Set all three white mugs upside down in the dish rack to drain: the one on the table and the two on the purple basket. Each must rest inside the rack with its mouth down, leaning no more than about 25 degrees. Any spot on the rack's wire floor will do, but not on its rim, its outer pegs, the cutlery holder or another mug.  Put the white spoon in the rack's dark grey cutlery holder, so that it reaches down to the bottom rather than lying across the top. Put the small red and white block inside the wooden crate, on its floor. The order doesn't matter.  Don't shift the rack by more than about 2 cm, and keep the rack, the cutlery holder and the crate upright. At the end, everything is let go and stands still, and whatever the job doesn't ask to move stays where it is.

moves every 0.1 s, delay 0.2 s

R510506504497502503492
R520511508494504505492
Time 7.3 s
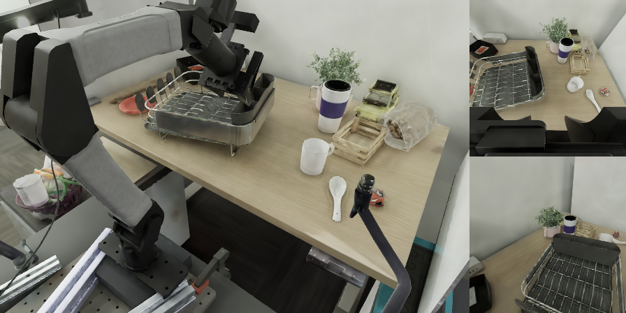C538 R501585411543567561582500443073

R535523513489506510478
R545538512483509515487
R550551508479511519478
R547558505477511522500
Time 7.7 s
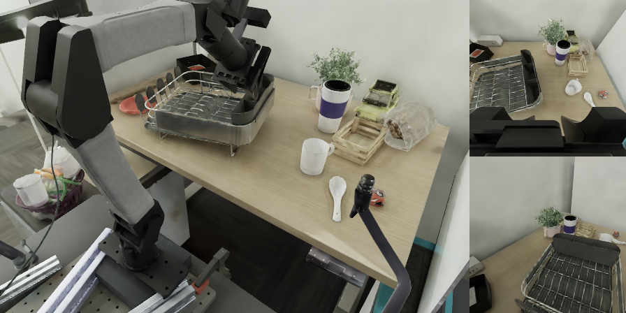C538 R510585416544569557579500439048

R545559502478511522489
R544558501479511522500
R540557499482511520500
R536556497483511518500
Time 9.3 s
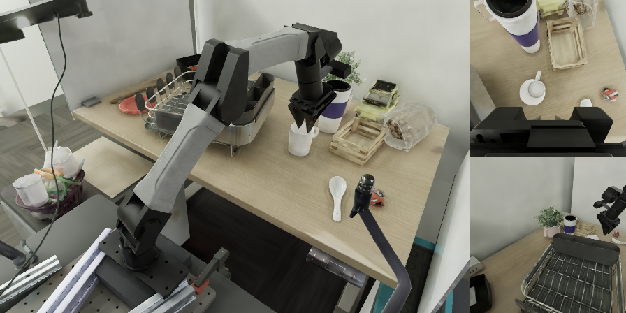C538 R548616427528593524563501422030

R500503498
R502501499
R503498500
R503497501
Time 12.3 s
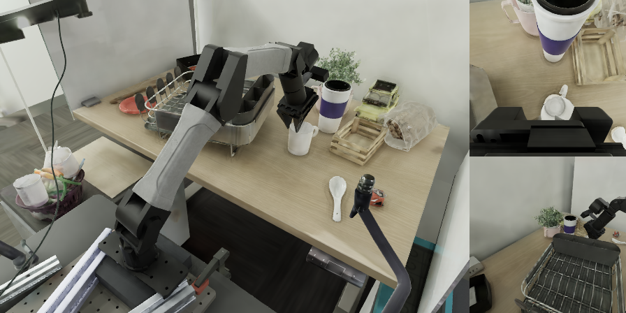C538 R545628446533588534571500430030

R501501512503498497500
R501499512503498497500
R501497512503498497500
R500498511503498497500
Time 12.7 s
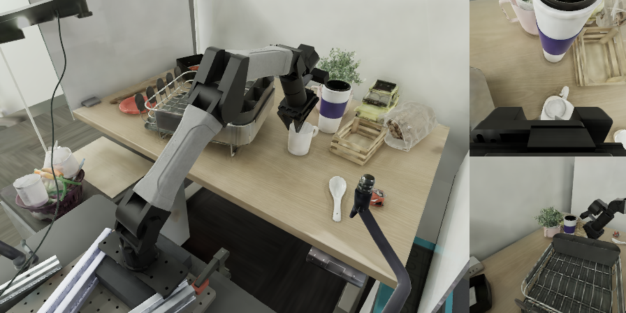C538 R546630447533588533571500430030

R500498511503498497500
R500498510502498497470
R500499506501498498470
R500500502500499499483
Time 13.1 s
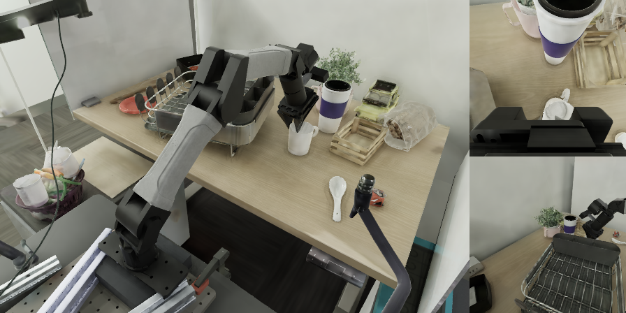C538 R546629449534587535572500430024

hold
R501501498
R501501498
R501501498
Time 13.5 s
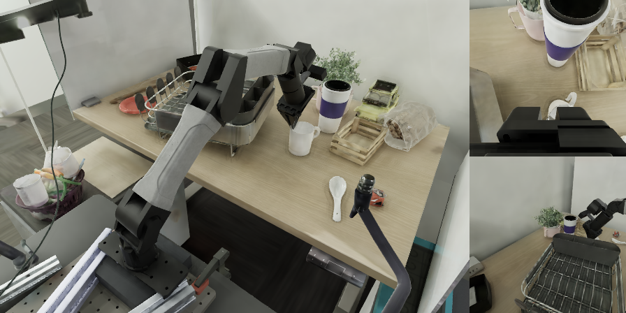C538 R546629450535586537572500431002

R501501498
R501501498
R500502499
hold
R499493499500499501498
R500484498
R502472499503497500498
R503463499506494499498
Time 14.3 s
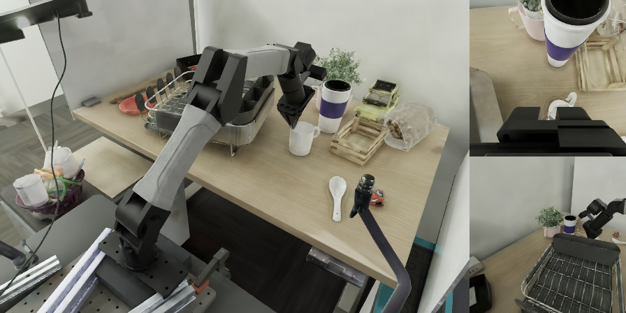C538 R546628450535586537573499431002

R506461495512490496498
R510456492518487493498
R509451485524485490498
R512441486530484485498
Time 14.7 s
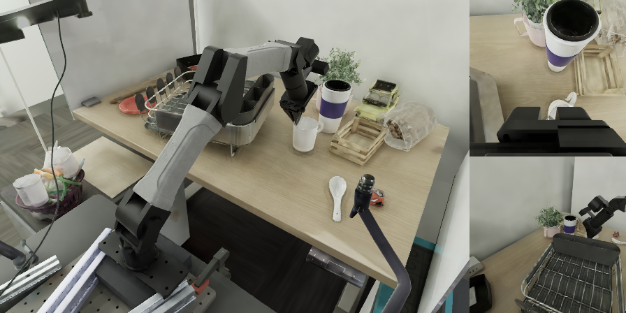C538 R548626449535585540576500435002

R508441483533482481498
R504443481535481479498
R497449477534481479498
R494453474534480479498
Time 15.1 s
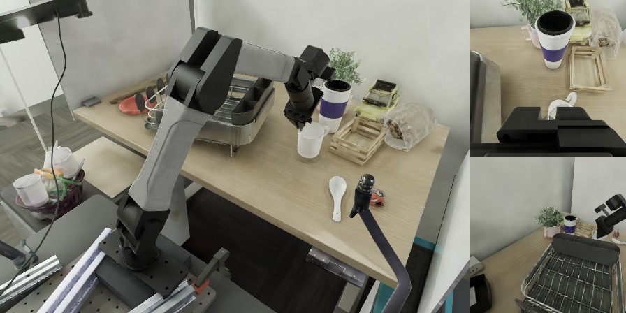C538 R549622436535574558582506443002

R491454471533480477498
R488454469533480476498
R484456467532480475498
R481457465531479473498
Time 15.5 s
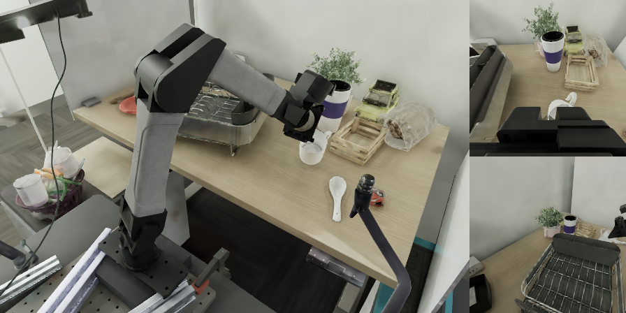C538 R546621421535553577588510454002

R478465462527480474498
R476472459523481474498
R478485466518485478498
R481496473513487481498
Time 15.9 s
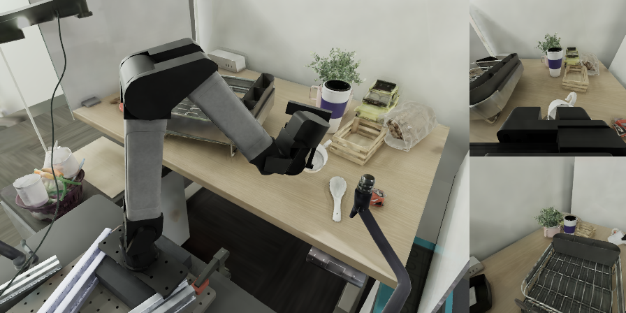C538 R542621405533527590593508464002

R485509484508490487498
R486521490505492494498
R486519493503493497509
R488515492502494497500
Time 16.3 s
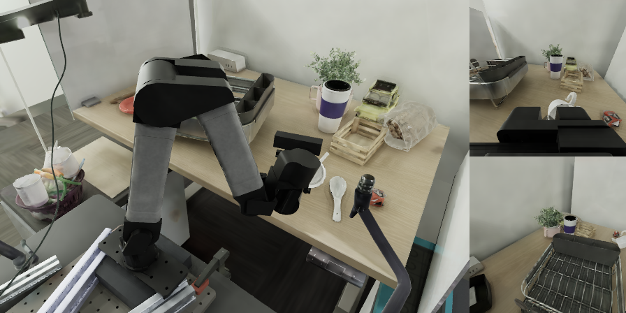C538 R539625394531514594595500468002

R490511488502495497500
R488516485501496499500
R488520485501497501500
R488520486501497502500
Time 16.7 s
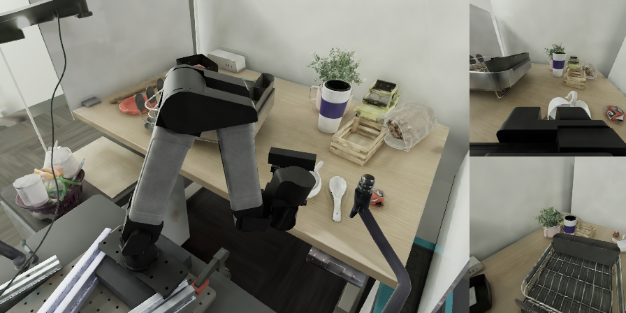C538 R537631391529511595596498471003

R489517490501497503500
R489515492501497504500
R489510496501496504500
R489506499501496504500
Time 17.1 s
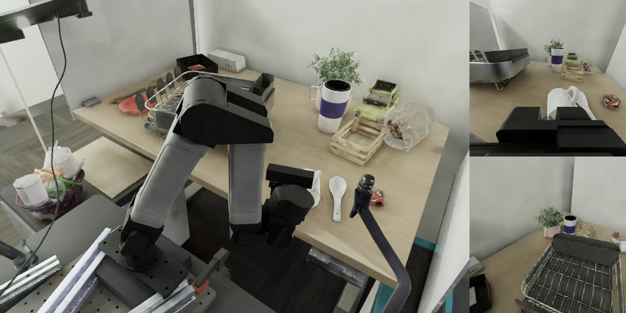C538 R536637386530512595595498470003

R489505500501497505500
R489505500501497506500
R490504500501497506500
R490504500501497506500
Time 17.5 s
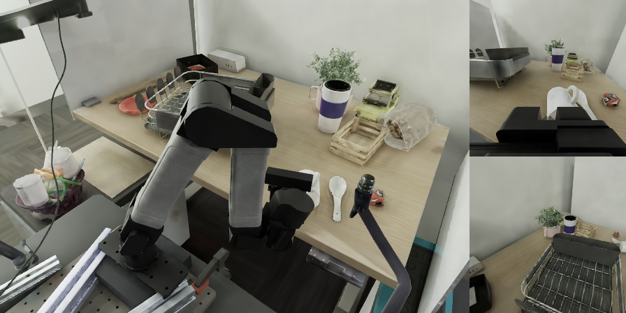C538 R536638385530511595595497470003

R490504500501497506500
R491504501501498505500
R493504501501498505500
R495503501501499504500
R497502501500500503500
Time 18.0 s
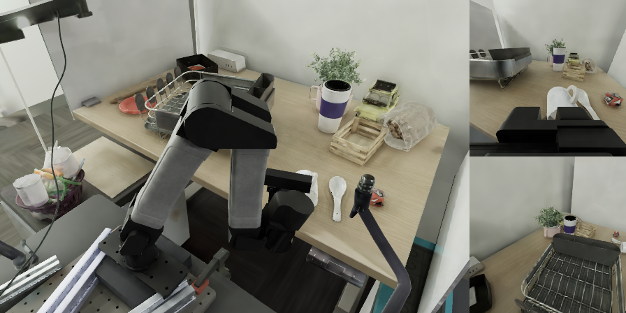C538 R535638385528511595596498472003

R498502501
R499502500
hold
hold
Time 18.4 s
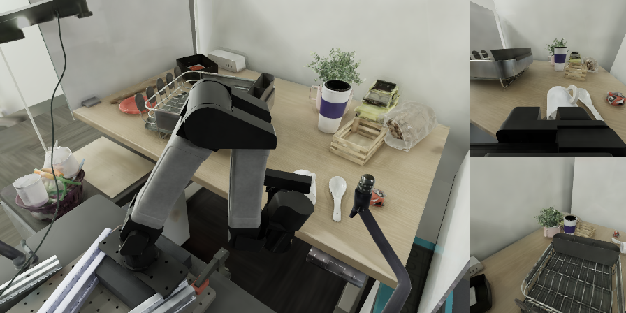C538 R534639385527511596596500473003

hold
R500501500500500501514
R500500500500500501511
R502498500500500499505
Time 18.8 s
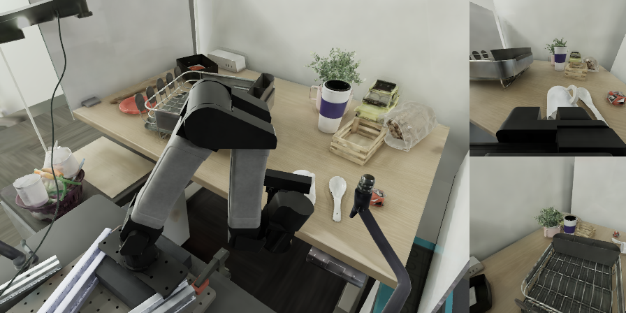C538 R533639385527512596596501473006

R506495500500500496500
R507494500500500494500
R506494500500500494500
R506494500500500495500
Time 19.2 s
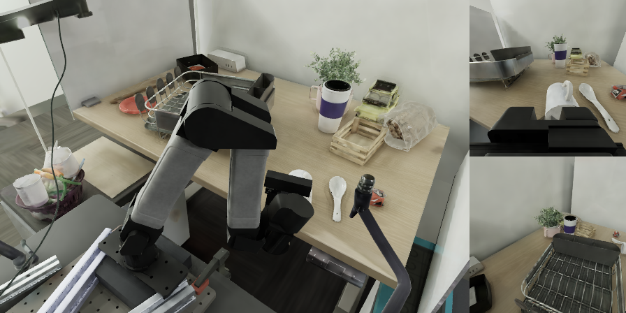C538 R532641385526513596596506473012

R504494495500500495505
R501494490500499496505
R497494482499500498507
R492494476498500500505
R487495475493503504505
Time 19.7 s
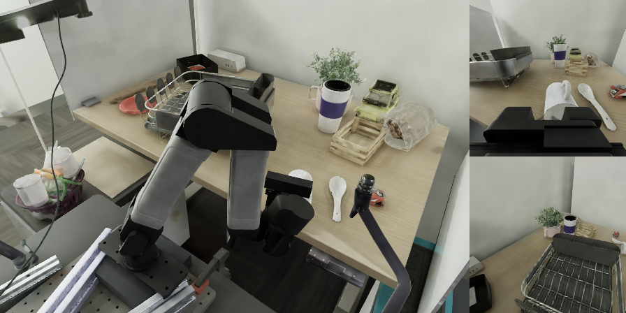C538 R532641384527513595596506472017

R481499476490506508500
R478502480483508512500
R478508480477511514500
R481508481470512515500
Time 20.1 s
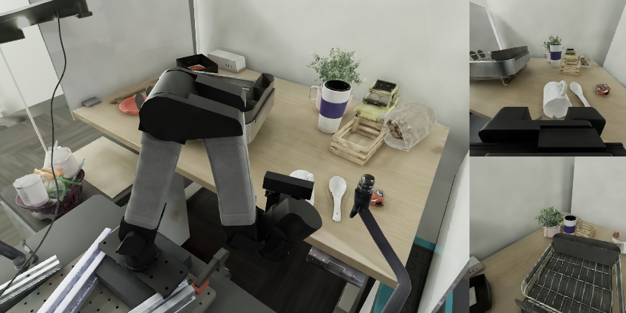C538 R532636376532518593594503467021

R484506481465512515500
R489499485461510514508
R493492485458509512508
R495488488456508511515
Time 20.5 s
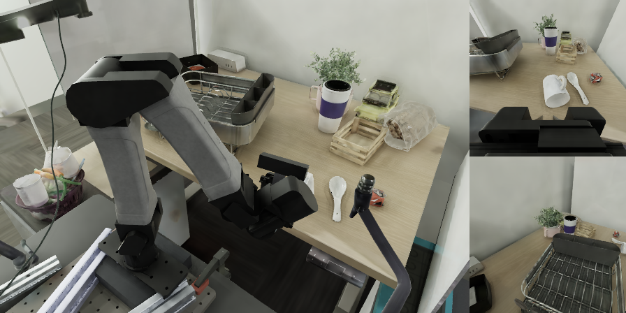C538 R529633373538543582591501458023

R495486488455509511511
R495486492455509511520
R496485493455509510512
R497490497455510510519
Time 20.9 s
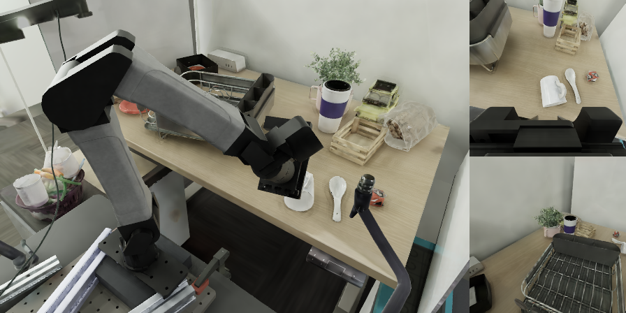C538 R531625376537571560590488458044

R496495499455510510510
R495498500454510509514
R497498501454510508506
R500500502454510506506
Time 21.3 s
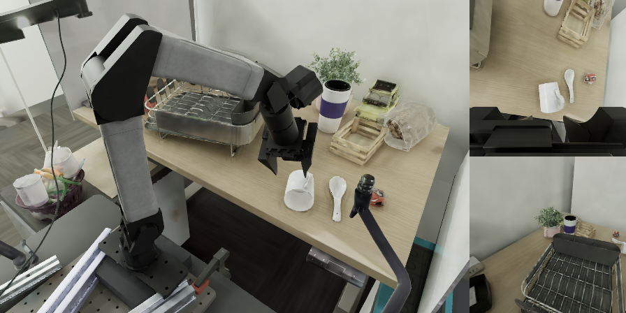C538 R534619385534589529590477464067

R502502502455509504500
R503508502457507503500
R505511502459505502500
R507515505468503501500
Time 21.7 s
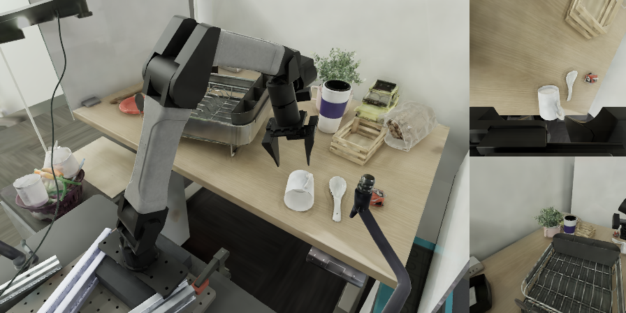C538 R537621395530595491590469471072

R508517507476502500500
R503508500485501500500
R500499494490501499500
R497493491493501499500
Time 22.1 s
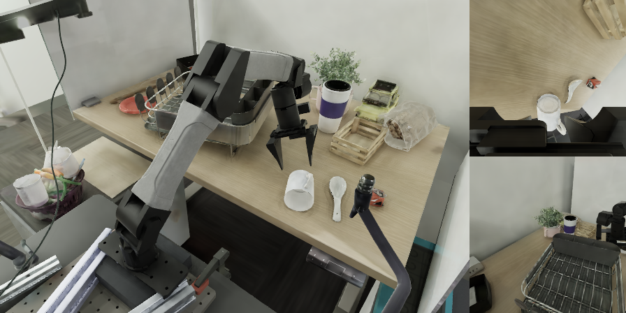C538 R541629402529590467590463478072

R499492493494500499500
R499494495495500499500
R500494496496500499500
R499497497497500499500
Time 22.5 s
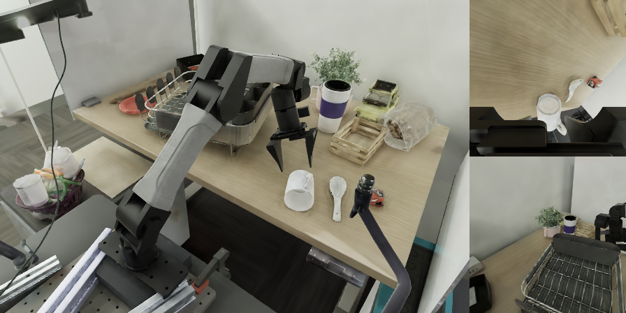C538 R541629401528588462590462479072

R499499498
hold
hold
R500502500
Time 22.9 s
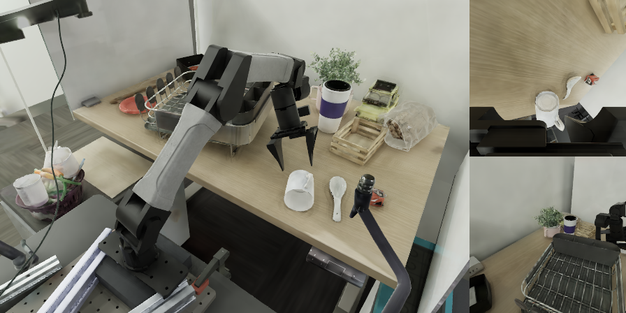C538 R541627400530587460590460480072

R500502500
R500502500
R500502501
hold
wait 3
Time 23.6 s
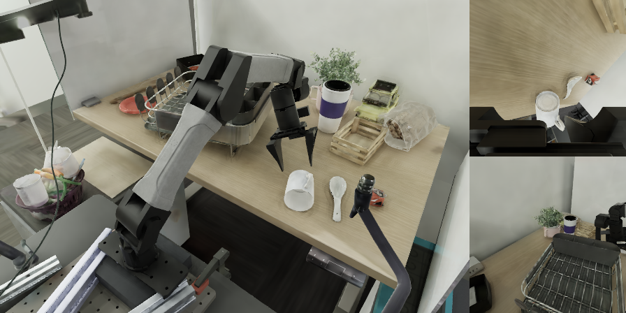C538 R541628400529587459590460480072

hold
R502506497498502501500
R504512494495504502500
R506518490493505502500
R505519487491505502500
R504514486492505502500
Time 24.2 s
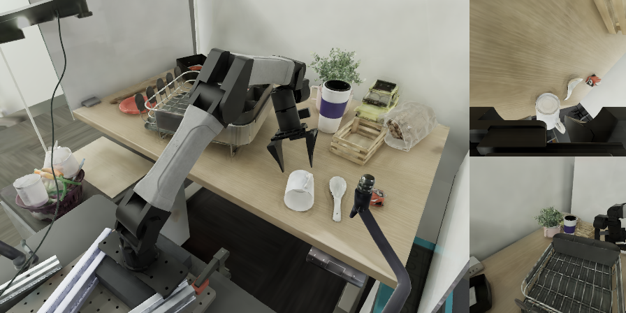C538 R541630401528586458590461480072

R506509486494505501500
R505504488496504500500
R503505489497504501500
R503507491497503501500
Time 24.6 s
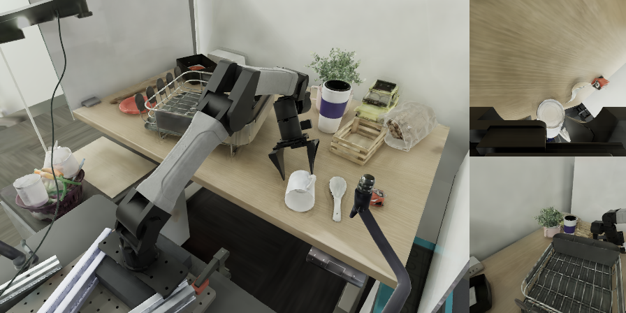C538 R543635399526583451589460480073

R503508492497503502500
R504509492497503502500
R503508492498502502500
R502505492
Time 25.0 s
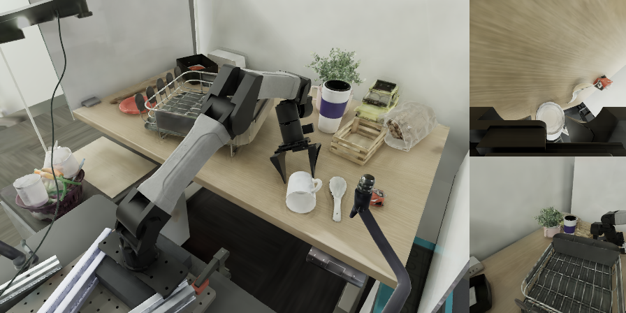C538 R543637398525582449589460479073

R501502493
R501501494
R501501494
R501501494
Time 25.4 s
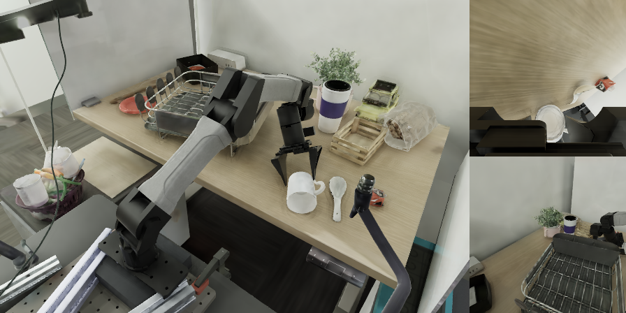C538 R544638398524582448589460479073

R501501494
R500501495499501501460
R499501497499500501460
R498501499499500501460
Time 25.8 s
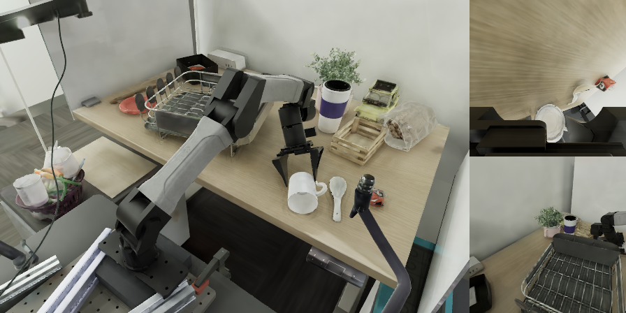C538 R544638396523582448589460478068

R497501500499500501460
R498501500500500501460
R498501500
R498501500
